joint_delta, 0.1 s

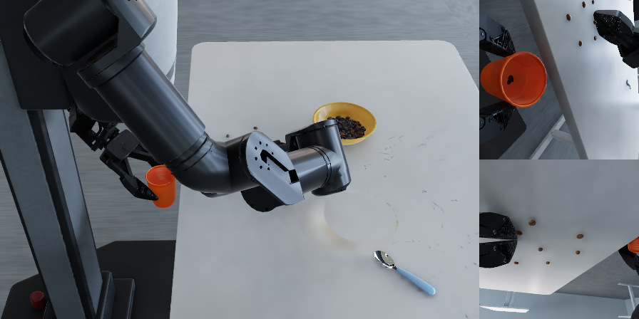R joints -41 -12 69 -60 87 -58 -8, 258 145 10, -31 78 -55, -21 51 83, 0. L joints 27 41 -71 -79 9 -36 44, 32 102 -54, 73 -41 -54, -49 -87 0, 61. Camera 198 -942 943, 1 76 -66, 100 -1 0

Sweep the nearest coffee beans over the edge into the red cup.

R576433473380457539585500 L501429516584524456521460
